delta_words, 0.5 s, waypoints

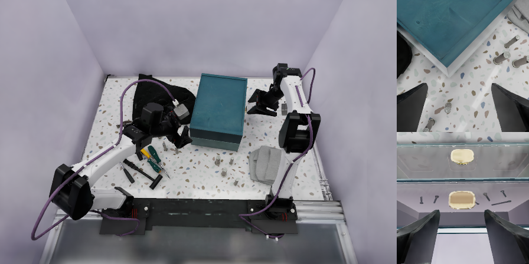R 230 829 610, -34 94 7, -17 1 -98, 62. L -68 798 463, 75 51 43, 54 -10 -83, 86. Camera 979, -1 87 50, 100 1 0

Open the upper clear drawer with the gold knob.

R left 10 down 30 near 1 tipaway 0 open 1 L right 0
